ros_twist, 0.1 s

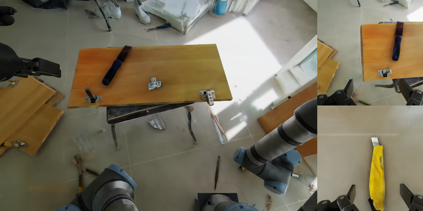R 217 -558 29, 0 0 -100, -97 -25 0, 84. L 376 306 675, 46 -3 -89, -1 -100 3, 87. Camera 104 2 1027, 45 -1 -89, 0 -100 1

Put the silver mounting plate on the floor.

right_twist: {linear: {x: 0.000, y: 0.000, z: 0.000}, angular: {x: 0.00, y: 0.00, z: 0.00}}
right_gripper: {position: 0.088}
left_twist: {linear: {x: 0.000, y: 0.000, z: 0.000}, angular: {x: 0.00, y: 0.00, z: 0.00}}
left_gripper: {position: 0.087}
